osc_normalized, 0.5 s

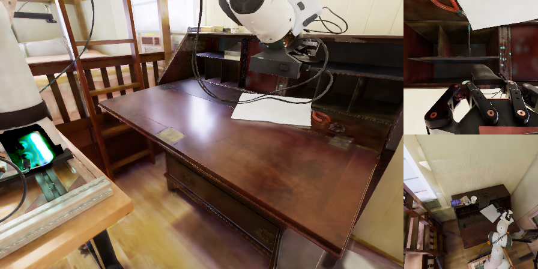R 655 -428 206, 92 -5 -38, 6 100 1, 50. Camera -34 -640 281, 65 59 -48, 67 -74 -1

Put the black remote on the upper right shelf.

[0.386, -0.028, -0.099, -0.006, -0.137, -0.009, 0.77]
